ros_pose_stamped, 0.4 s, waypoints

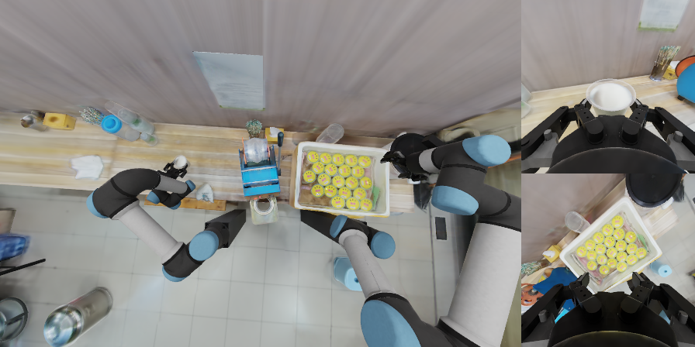R 330 -399 617, 3 0 -100, -68 -74 -2, 85. L 452 695 185, 86 -34 -38, -37 -93 1, 75. Camera 215 137 1280, 15 1 -99, 0 -100 -1
right_pose: {position: {x: 0.3303, y: -0.3992, z: 0.6174}, orientation: {x: -0.932, y: 0.363, z: -0.012, w: 0.004}}
right_gripper: {position: 0.0849}
left_pose: {position: {x: 0.4521, y: 0.6949, z: 0.1850}, orientation: {x: 0.817, y: -0.152, z: 0.545, w: 0.109}}
left_gripper: {position: 0.0751}

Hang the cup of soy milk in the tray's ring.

right_pose: {position: {x: 0.3302, y: -0.3992, z: 0.6173}, orientation: {x: -0.932, y: 0.363, z: -0.012, w: 0.004}}
left_pose: {position: {x: 0.4639, y: 0.7058, z: 0.2213}, orientation: {x: 0.822, y: -0.110, z: 0.554, w: 0.078}}
left_gripper: {position: 0.0750}
